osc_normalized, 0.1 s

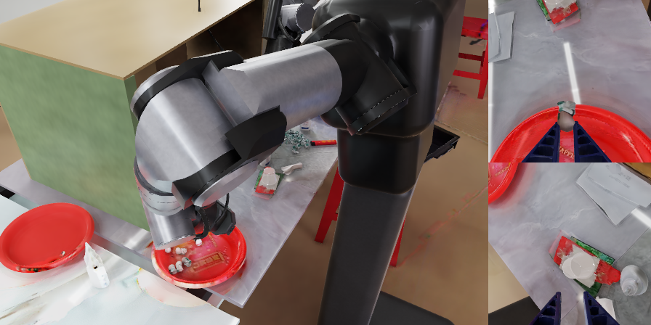R 253 -54 138, -4 56 -83, 60 -65 -47, 20. L 218 224 86, 6 -73 -68, -96 14 -23, 13. Camera -149 772 747, 39 -68 -62, -87 -50 0

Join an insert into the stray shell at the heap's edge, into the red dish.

[0.006, -0.007, 0.000, 0.000, 0.011, -0.031, 0.62, -0.007, 0.032, -0.014, 0.007, 0.035, 0.000, 1.00]
